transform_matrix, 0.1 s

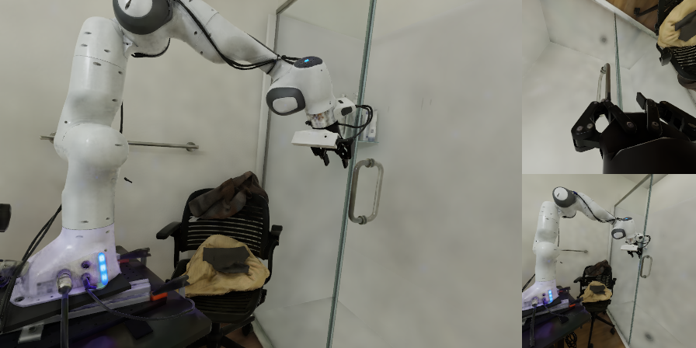R 607 -340 461, 65 1 -76, -2 100 0, 61. Camera -196 -744 518, 73 67 -12, 68 -73 7
matrix: -0.759 -0.022 0.650 0.607 -0.019 1.000 0.011 -0.340 -0.650 -0.004 -0.760 0.461; gripper: 0.061

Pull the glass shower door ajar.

matrix: -0.717 0.005 0.697 0.624 0.002 1.000 -0.005 -0.358 -0.698 -0.003 -0.717 0.460; gripper: 0.062
